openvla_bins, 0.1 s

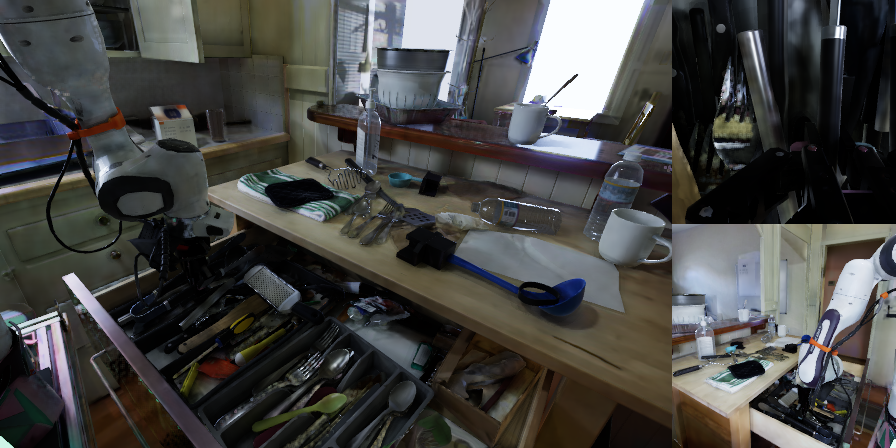R -320 148 773, -12 84 52, -74 -43 52, 13. Camera 367, 3 -89 -46

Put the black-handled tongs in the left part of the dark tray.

128 128 128 128 128 128 1
